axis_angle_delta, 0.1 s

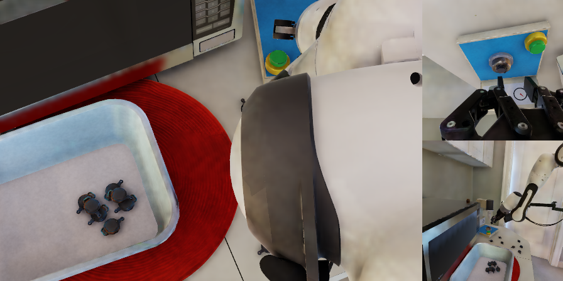R 710 -254 121, 56 -24 -79, 40 91 1, 37. Camera 162 90 954, 45 -14 -88, -31 -95 0

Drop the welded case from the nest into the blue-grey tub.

position: 0.5 -0.7 -0.8; rotation: -0.25 -0.25 0.93 4.2; gripper: 3.7
